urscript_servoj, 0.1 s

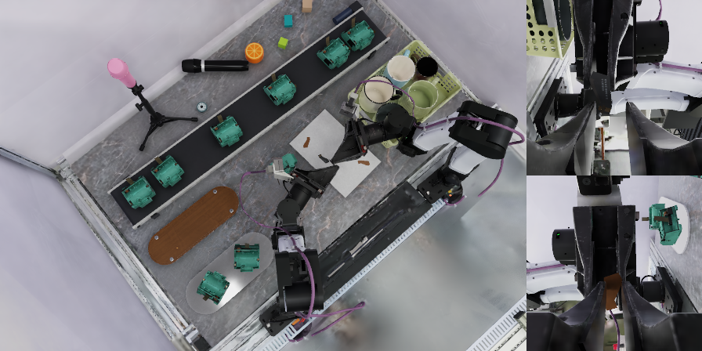R joints 25 95 19 73 -41 89, 246 -34 165, 40 92 -2, -3 -1 -100, 13. L joints -33 96 22 74 38 -89, 225 -5 173, 31 -95 -1, 0 -1 100, 22. Camera 138 300 1402, 15 -12 -98, -62 -78 0
servoj([0.4438, 1.6529, 0.3330, 1.2698, -0.7144, 1.5478]) # right
rq_move(215) # right
servoj([-0.5831, 1.6836, 0.3853, 1.2846, 0.6669, -1.5618]) # left
rq_move(188) # left

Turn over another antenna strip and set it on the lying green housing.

servoj([0.4438, 1.6529, 0.3330, 1.2687, -0.7144, 1.5478]) # right
rq_move(219) # right
servoj([-0.5823, 1.6862, 0.3851, 1.2700, 0.6529, -1.5606]) # left
